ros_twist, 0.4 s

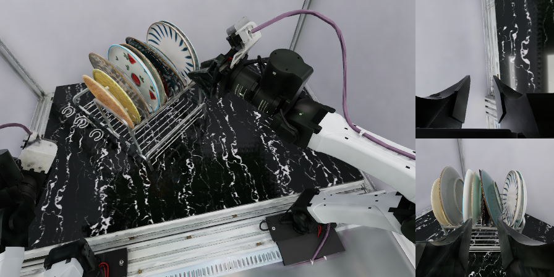R 298 -65 380, 75 64 13, 65 -76 0, 36. L 186 412 200, 72 43 -54, -7 -74 -67, 36. Camera -120 2 716, 56 -11 -82, -20 -98 0

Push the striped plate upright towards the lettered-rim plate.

finished: true
